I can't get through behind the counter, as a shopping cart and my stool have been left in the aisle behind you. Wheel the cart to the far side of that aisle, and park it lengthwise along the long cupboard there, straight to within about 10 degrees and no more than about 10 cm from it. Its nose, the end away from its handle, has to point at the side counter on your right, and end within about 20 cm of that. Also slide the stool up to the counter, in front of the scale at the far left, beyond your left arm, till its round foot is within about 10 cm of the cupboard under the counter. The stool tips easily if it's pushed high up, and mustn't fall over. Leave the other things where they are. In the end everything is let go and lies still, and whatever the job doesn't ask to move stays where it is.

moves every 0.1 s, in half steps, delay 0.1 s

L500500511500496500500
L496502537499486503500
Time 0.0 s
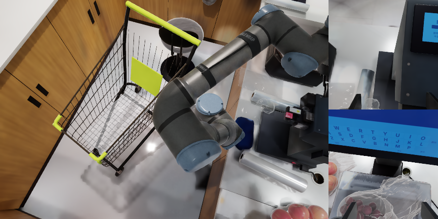C568 R602665149547588490480500402087 L642665340546588490480499402088

L492504579498472507500
L481506630497454510500
L466508676495436515500
L444510716493420517500
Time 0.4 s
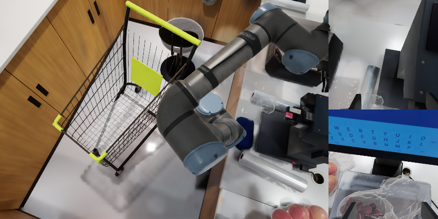C568 R602665149547588490480500402087 L642666348545589494490498400088

L417512741490408519500
L426508690492426513500
L403508697490420514500
L379508695488416515500
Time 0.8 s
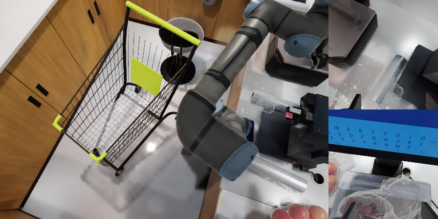C568 R602665149547588490480500402087 L634667374539592505524496403088

L352508702486408516500
L328508696485404516500
L321508675485406516500
L327506645486414514500
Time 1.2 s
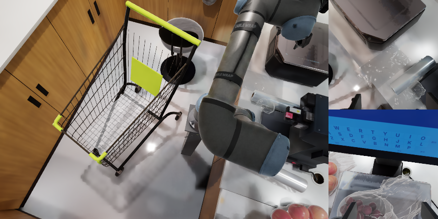C568 R602665149547588490480500402087 L618668398529595513558494418088

L347504612487428511500
L384502578490446508500
L422502549493466505500
L454500527496480501500
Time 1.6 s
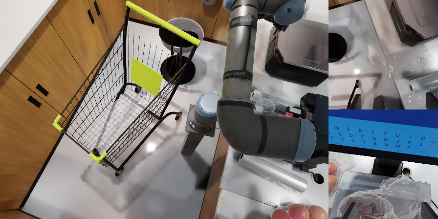C568 R602665149547588490480500402087 L600669413520597516580493441088

L475500513498490501500
L488500507
L494500502
L496498501
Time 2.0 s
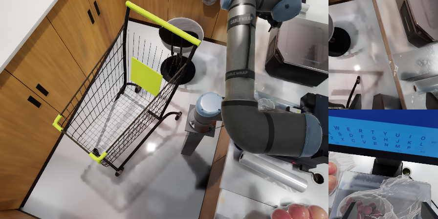C568 R602665149547588490480500402087 L596669415518597516584493446088

hold
L491502516500496500500
L464510560497484503500
L421524622493468505500
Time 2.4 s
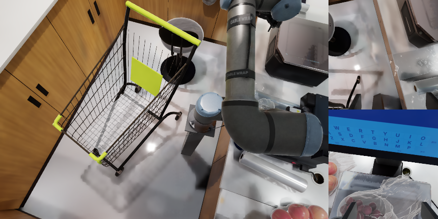C568 R602665149547588490480500402087 L595669416518597516584493447088

L358544691488448509500
L373542667489454506500
L314564703486440507500
L352552649489454506500
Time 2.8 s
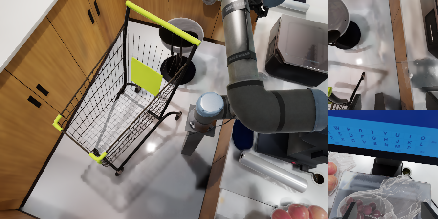C568 R602665149547588490480500402087 L582673434513598514592493462088

L287578677486440507500
L331562633489454506500
L259592653486440507500
L309574613489454504500
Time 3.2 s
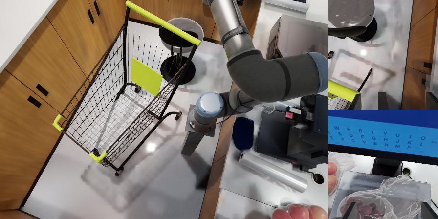C568 R602665149547588490480500402087 L561681453508599511598494483088

L244606620485442505500
L300584587489456504500
L247610583487446505500
L308586556491460503500
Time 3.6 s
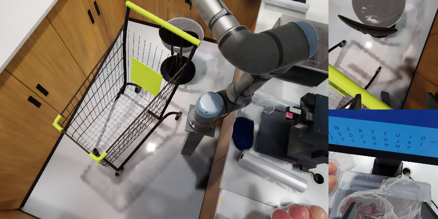C568 R602665149547588490480500402087 L534691468504600507600496506088

L275604547488454502500
L276608534488454502500
L304596522490460502500
L356572514492470501500
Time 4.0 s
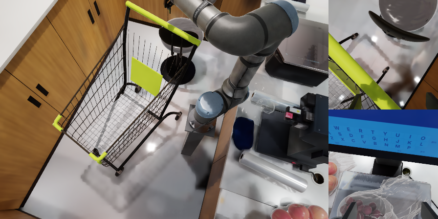C568 R602665149547588490480500402087 L507703474501600503597498525088

L411546507496482501500
L455526504498490501500
L479512501
L490506502
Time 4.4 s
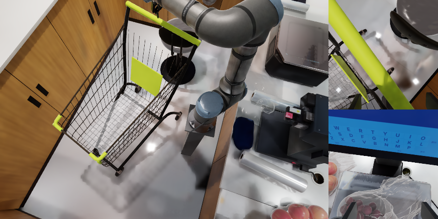C568 R602665149547588490480500402087 L494710475501600500594499534088

L496504501
hold
hold
hold
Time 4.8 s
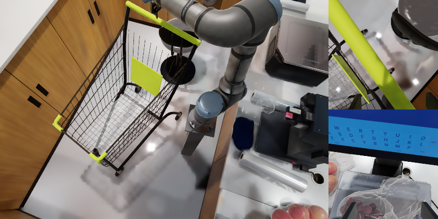C568 R602665149547588490480500402087 L493711475501600500594499535088

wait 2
L499532498500506500500
L496592495500512500500
L497622491498516501500
L497608491498514501500
L497578491500510500500
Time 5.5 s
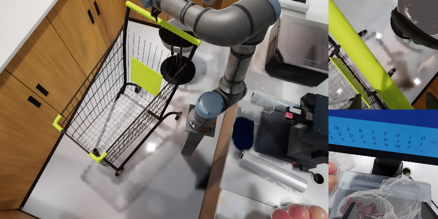C568 R602665149547588490480500402087 L492718475500600500595499531088

L497544492
L498524494
L499512496
L499506498
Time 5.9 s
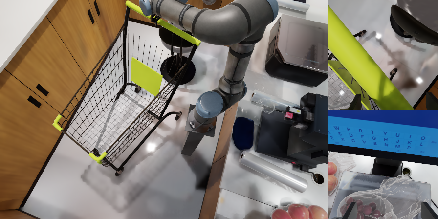C568 R602665149547588490480500402087 L492725474500600500596500528088

hold
hold
hold
hold
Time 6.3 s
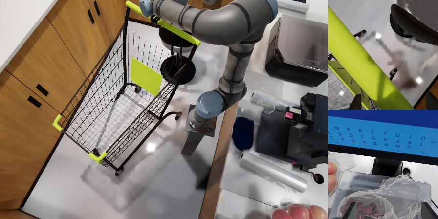C568 R602665149547588490480500402087 L492726474501600501596499528088

L500498500498528501500
L500500500498556501500
L500500500498564501500
L501498502500564500500
L501498502500550500500
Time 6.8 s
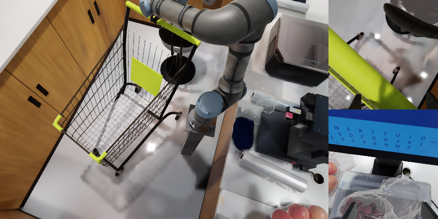C568 R602665149547588490480500402087 L492726474501600500599499515088

L501498502500536500500
L501500502500524500500
L501500502500514500500
L499502503500508500500
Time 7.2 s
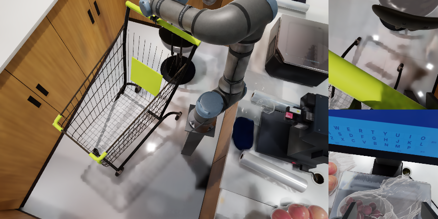C568 R602665149547588490480500402087 L492727474501600500600499494088

L497502503
L492500503
L489498504
L482498504
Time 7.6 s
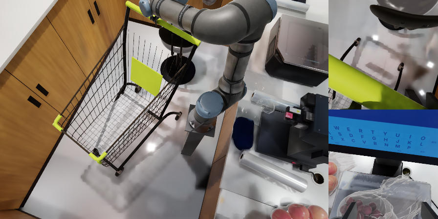C568 R602665149547588490480500402087 L492727474501600499600499492088

L477498506
L469500507500498500500
L460500506
L453498506501496502500
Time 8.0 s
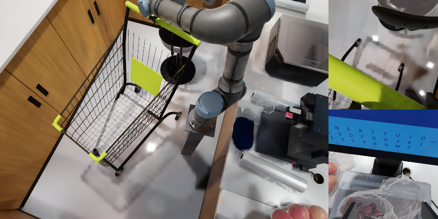C568 R602665149547588490480500402087 L490727475501600500600499492088

L451498507501494502500
L448498508
L456498507
L456498507500496500500
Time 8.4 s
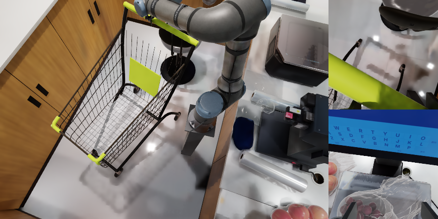C568 R602665149547588490480500402087 L484727475501600500600499493088

L453498506500496500500
L451498505498494501500
L449498506
L449500506
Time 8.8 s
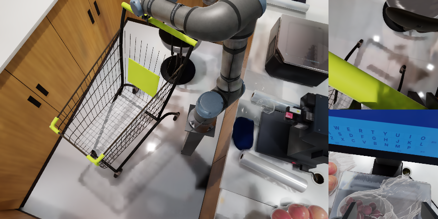C568 R602665149547588490480500402087 L479727476501600500600499495088

L457500505500496500500
L455500504500496500500
L455498504
L452498502501494502500
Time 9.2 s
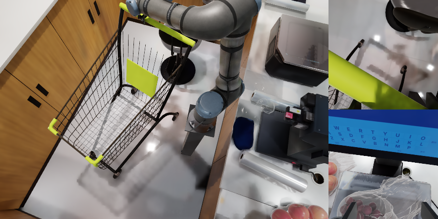C568 R602665149547588490480500402087 L474728477501600500600499497088

L448498504
L448500504501494502500
L455500504
L454498502
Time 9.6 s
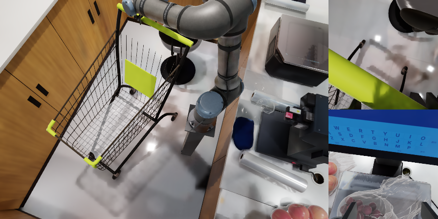C568 R602665149547588490480500402087 L469728477501600500600499499088

L454498502498496501500
L451498501
L449498499498494501500
L449500499
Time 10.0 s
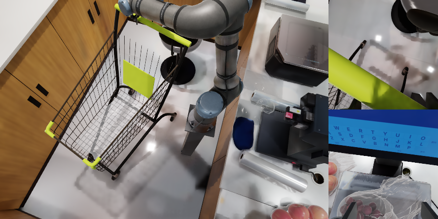C568 R602665149547588490480500402087 L463728478501600500600499501088

L455502499
L455500499500496500500
L454500497
L452500496500496500500
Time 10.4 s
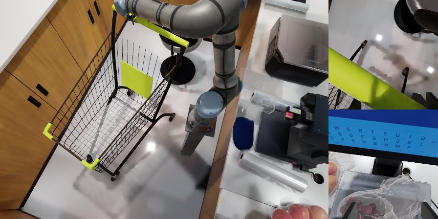C568 R602665149547588490480500402087 L458728478501600500600499502088

L450500497501494502500
L447500496
L456500497
L454498495
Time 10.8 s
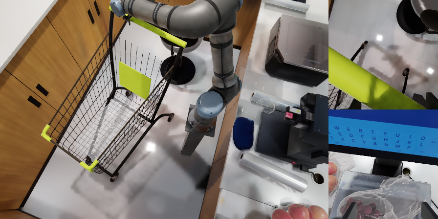C568 R602665149547588490480500402087 L453728477501600500600499504088

L454498495500496500500
L451496494
L450496492500496500500
L449496493
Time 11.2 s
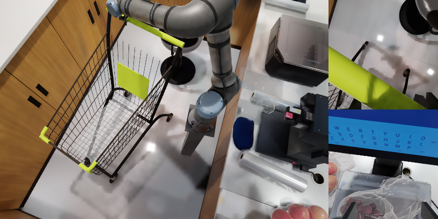C568 R602665149547588490480500402087 L448728477501600500600499506088

L455498493499496503500
L455498493
L454500491498496501500
L454500489
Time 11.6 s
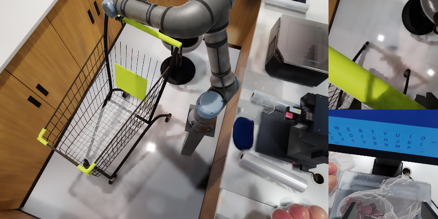C568 R602665149547588490480500402087 L442728476501600500600499507088

L451500488500496500500
L448498487
L456500490
L455500488500496500500
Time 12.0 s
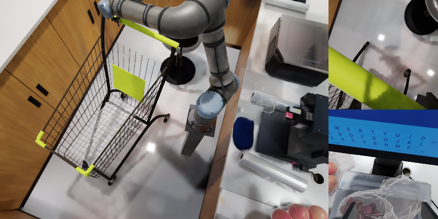C568 R602665149547588490480500402087 L437729475501600500600499508088

L455502488
L455500487
L452500485499496503500
L450500484
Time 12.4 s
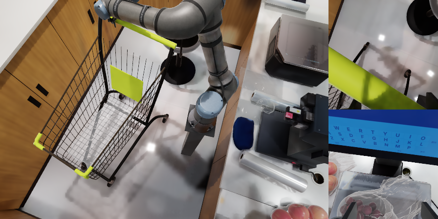C568 R602665149547588490480500402087 L432729474501600500600499510088

L457500486
L457500486500496500500
L456502484
L455500482
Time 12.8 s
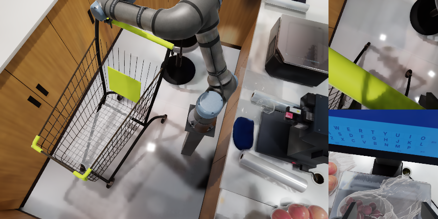C568 R602665149547588490480500402087 L427729473501600500599499511088

L453500481500496500500
L450498480
L458498483
L458498483
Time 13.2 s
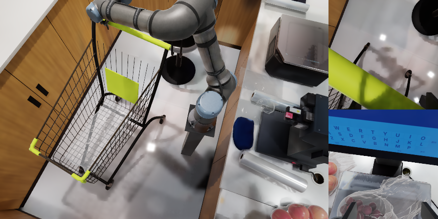C568 R602665149547588490480500402087 L422729470501600500599499512088

L457500481499498503500
L456502480
L454502478498496501500
L451502477
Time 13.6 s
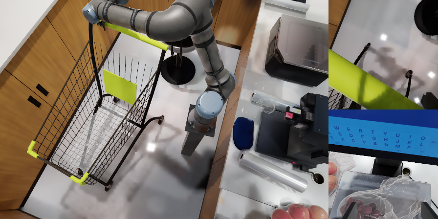C568 R602665149547588490480500402087 L417730469501600500599499513088

L459502481
L459502481
L460500478
L458500477501498502500
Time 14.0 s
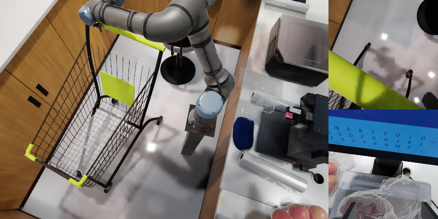C568 R602665149547588490480500402087 L412730466501600500599499514088

L455500476
L454500474
L460500478501498502500
L460500478
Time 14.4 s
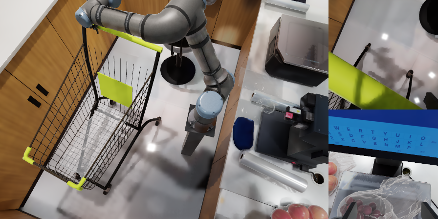C568 R602665149547588490480500402087 L408730464501600500599499515088

L460502476500496500500
L457502475
L456502473
L456500471
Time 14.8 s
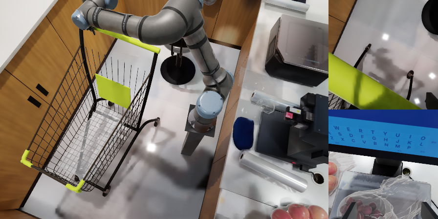C568 R602665149547588490480500402087 L403731461501600500599499516088

L461500476
L461500476
L461500474
L460500472
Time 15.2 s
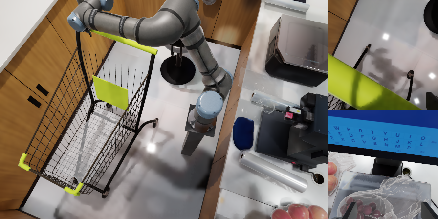C568 R602665149547588490480500402087 L398731458501600500599499517088

L458502471498498501500
L457502469
L463502473
L465502472
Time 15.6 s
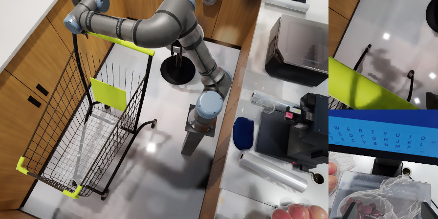C568 R602665149547588490480500402087 L394731455501600500599499517088

L464500471
L463500469
L461500467500498500500
L460498466
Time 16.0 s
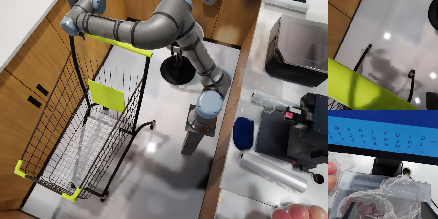C568 R602665149547588490480500402087 L390731452501600500598499517088

L465498472
L466498470
L466498470
L463500469
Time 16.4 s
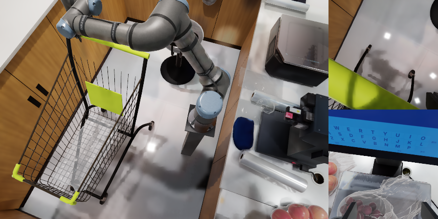C568 R602665149547588490480500402087 L386731449501600500598499518088

L462500465
L460500466
L466502470
L466502470
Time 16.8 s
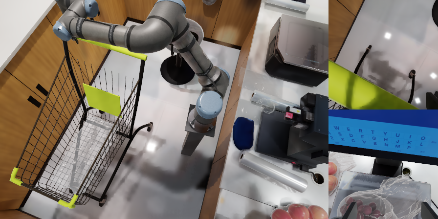C568 R602665149547588490480500402087 L381731445501600500598499518088

L467500467
L464500466498498501500
L464500464
L463500462
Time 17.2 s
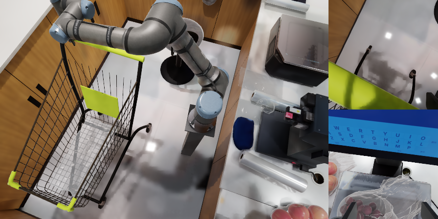C568 R602665149547588490480500402087 L378731442501600500598499518088

L470500468
L469498467
L469498467
L466498465
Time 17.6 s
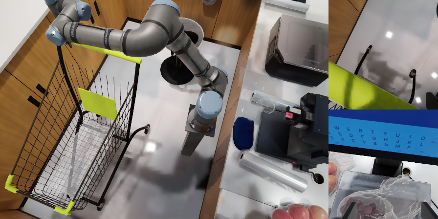C568 R602665149547588490480500402087 L374731438501600500598499519088

L464498464
L463500462
L470500468
L469502467
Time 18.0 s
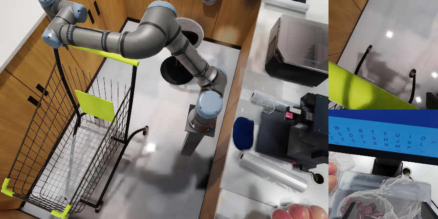C568 R602665149547588490480500402087 L370731434501600500598499519088

L469502467
L469500467
L468500465
L471500466
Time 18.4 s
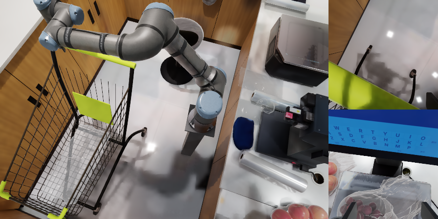C568 R602665149547588490480500402087 L366731431501600500598499519088

L472502470
L476502475
L479502476
L481500477
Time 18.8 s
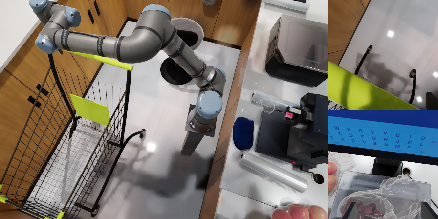C568 R602665149547588490480500402087 L363731427501600500598499519088

L481502477
L478502474
L477502472
L481502477
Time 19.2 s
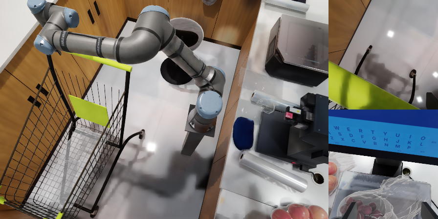C568 R602665149547588490480500402087 L362731425501600500598499519088

L486502484
L489502487
L489502487
L489500487
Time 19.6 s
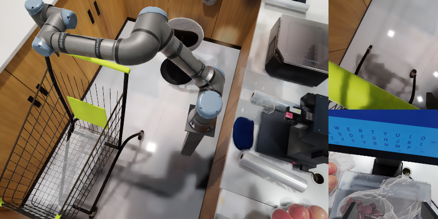C568 R602665149547588490480500402087 L360731424501600500598499519088

L490500489
L491500488
L492500490
L492500490
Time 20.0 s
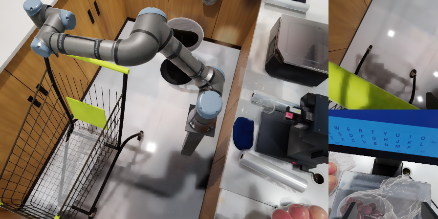C568 R602665149547588490480500402087 L359731422501600500598499519088

L492500490
L492500490
L492500490
L492502490
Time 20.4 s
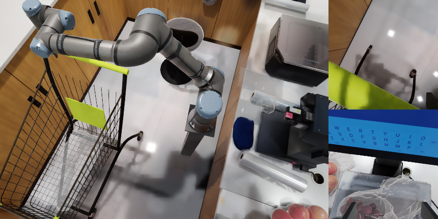C568 R602665149547588490480500402087 L358731422501600500598499519088

L492502490
L493502492
L493500492
L495500493
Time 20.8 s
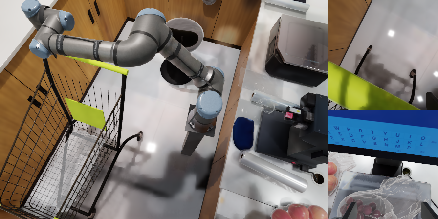C568 R602665149547588490480500402087 L357731421501600500598499519088

L495500493
L498500494
L498500494
L500500500
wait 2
L501500504
L502500506
L502500506
L502500506
L502500506
L502500506
L502500506
L502500506
L502500506
L502500506
L501500504
L509498501502486499500
L516496498502472499500
